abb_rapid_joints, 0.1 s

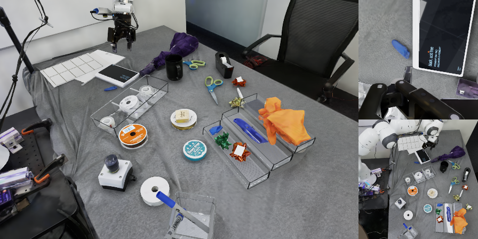R joints 16 51 12 -68 -10 99 97, 608 269 127, -30 -14 -94, 89 32 -33, 88. Camera 257 -722 612, 40 62 -67, 81 -58 -5
MoveAbsJ [16.3,51.4,11.9,-68.3,-9.7,99.4,97.0], vmax, fine, tool0;
g_MoveTo 87.9;

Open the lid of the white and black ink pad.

MoveAbsJ [18.6,59.6,12.3,-59.0,-8.2,96.7,98.5], vmax, fine, tool0;
g_MoveTo 88.4;
